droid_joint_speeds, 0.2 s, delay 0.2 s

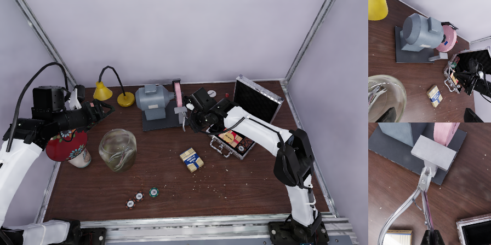R joints 42 123 109 -45 4 5, 409 -45 139, 43 29 -85, 58 -82 2, 7. L joints -10 75 78 -44 25 -36, 347 266 301, 60 -54 -60, 0 -75 67, 76. Camera -90 -2 882, 56 0 -83, -3 -100 -2

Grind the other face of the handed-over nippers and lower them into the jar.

[-0.01, -0.01, -0.01, 0.00, -0.02, 0.01, 1.00, 0.00, 0.00, 0.00, 0.00, 0.00, 0.00, 0.20]
